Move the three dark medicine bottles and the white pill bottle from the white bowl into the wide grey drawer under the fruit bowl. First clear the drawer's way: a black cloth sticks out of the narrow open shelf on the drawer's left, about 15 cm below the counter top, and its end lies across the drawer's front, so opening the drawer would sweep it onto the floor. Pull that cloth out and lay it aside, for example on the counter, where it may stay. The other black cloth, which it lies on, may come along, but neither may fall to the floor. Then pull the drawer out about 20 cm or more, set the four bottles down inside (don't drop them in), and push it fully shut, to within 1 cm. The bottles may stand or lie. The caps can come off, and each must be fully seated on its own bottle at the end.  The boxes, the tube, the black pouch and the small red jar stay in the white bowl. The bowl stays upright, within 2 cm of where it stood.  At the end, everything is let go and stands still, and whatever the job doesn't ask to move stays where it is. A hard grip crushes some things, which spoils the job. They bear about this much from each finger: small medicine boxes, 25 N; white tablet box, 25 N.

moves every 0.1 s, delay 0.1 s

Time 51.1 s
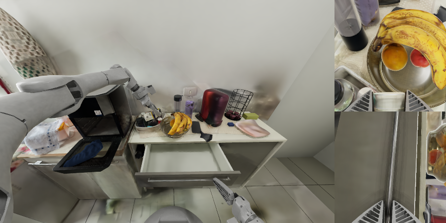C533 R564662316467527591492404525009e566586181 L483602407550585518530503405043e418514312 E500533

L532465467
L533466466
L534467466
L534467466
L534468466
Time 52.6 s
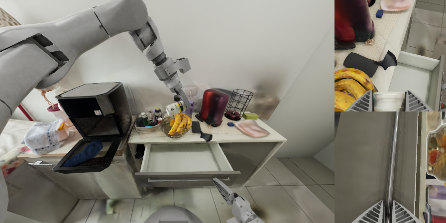C533 R564662316467527591492404525009e566586181 L525562365550585518530503405043e420494306 E500533

L500498501
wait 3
L506512503499500501490e506504505
L520548508497500502490e521516517
L536598509494499504490e539534529
L548640500492499506490e556552534
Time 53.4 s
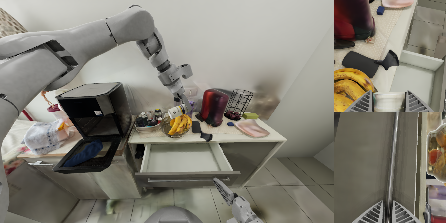C532 R566662317467527591492404525009e568587182 L532575370548586517531502405043e427498310 E500533

L555665482492500507490e568567531
L536603479495501504490e543545516
L534602468497502504490e545548507
L537629462500501506490e558562501
L526591462499502505490e541546498
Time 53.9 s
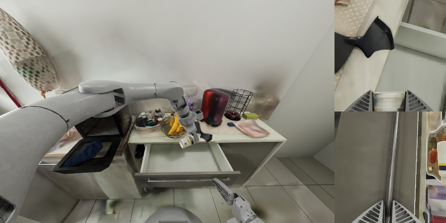C532 R566662316467527591492404525009e568587182 L550640365538592513533500406043e452522320 E500533

L527570460500502503490e536539492
L523574464503501503490e538540488
L519559462e530532488
L513521481e513514494
L504505494
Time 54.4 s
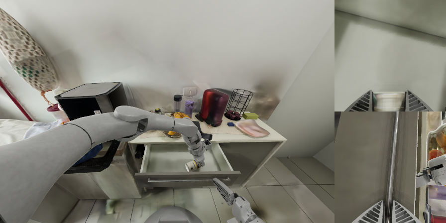C533 R564662315467527591492404525009e566586181 L558674348533594513531503405043e468542316 E500533

L500502498
L501501499
hold
L501500498
hold
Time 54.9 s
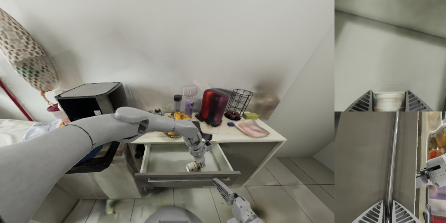C533 R564662315467527591492404525009e566586181 L559675347533594513531502405043e468543315 E500533

hold
L499506500
L499512500
L499515500
L499511499
L499505499500501501516
L499502499500501501516
